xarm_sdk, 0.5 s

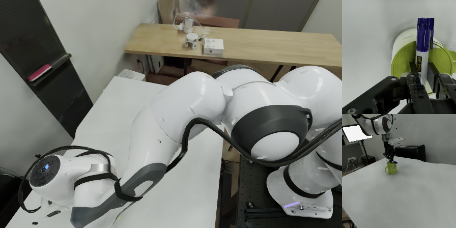R 675 255 111, 0 0 -100, -100 0 0, 15. Camera 373 317 830, 17 -60 -78, -96 -27 0
arm.set_servo_cartesian([675.2, 255.0, 111.0, 180.0, 0.0, -90.0])
arm.set_gripper_position(150)

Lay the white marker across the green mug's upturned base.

arm.set_servo_cartesian([674.1, 253.9, 111.7, 179.7, 0.2, -90.1])
arm.set_gripper_position(368)
